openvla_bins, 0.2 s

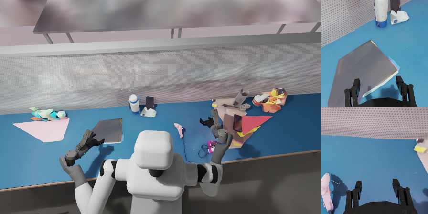R 341 92 1345, -20 -37 91, 97 -18 15, 61. L -439 217 1255, 34 -33 88, 89 40 -19, 72. Camera 1388, 1 -52 -85

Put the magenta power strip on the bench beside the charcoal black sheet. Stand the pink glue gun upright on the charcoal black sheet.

133 134 128 125 124 115 141 147 113 140 130 129 143 255
